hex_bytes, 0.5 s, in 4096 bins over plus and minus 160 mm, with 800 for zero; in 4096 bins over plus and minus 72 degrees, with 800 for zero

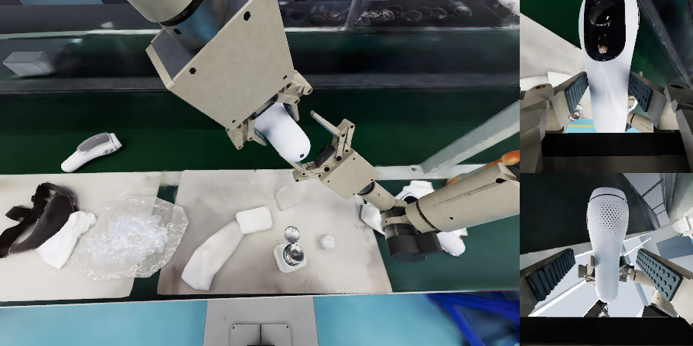R 61 244 204, -80 -52 29, -59 69 -42, 76. L 26 211 189, 34 88 33, 79 -46 41, 53. Base. Head 0 63. Camera 527, 0 89 46, 100 0 0

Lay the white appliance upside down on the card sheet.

81886B8A88AF824844000800800800800800800D95800800802800800
